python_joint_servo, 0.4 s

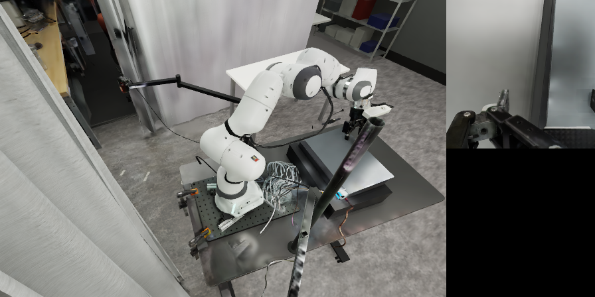R joints -149 46 -25 -82 -3 120 -83, -705 -85 149, 0 34 -94, 99 10 3, 88. Camera 184 469 957, -21 -64 -74, -95 31 0
arm.servo_j([-2.592, 0.794, -0.434, -1.431, -0.050, 2.087, -1.442])
arm.gripper.move(0.088)

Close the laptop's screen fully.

arm.servo_j([-2.564, 0.820, -0.460, -1.468, 0.019, 2.161, -1.422])
